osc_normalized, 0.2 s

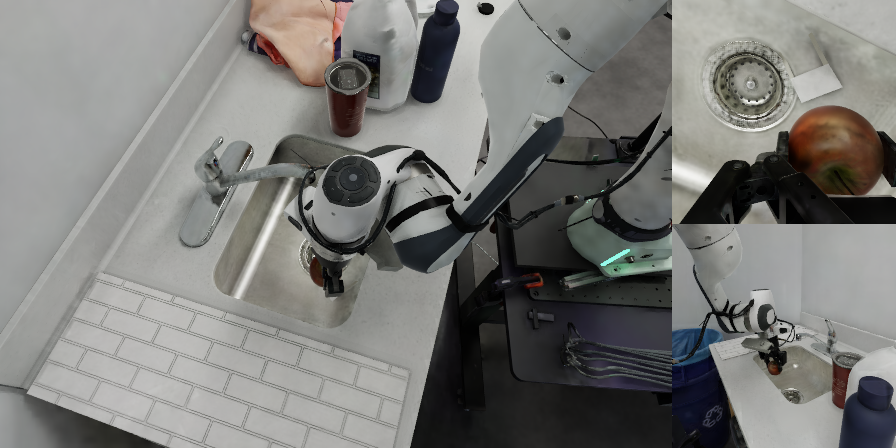R 570 141 -32, 11 -2 -99, -17 98 -4, 63. Camera 530 432 747, 3 -45 -89, -100 -7 0

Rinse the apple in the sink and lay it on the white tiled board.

[0.013, -0.007, -0.156, 0.000, 0.000, 0.000, 0.47]
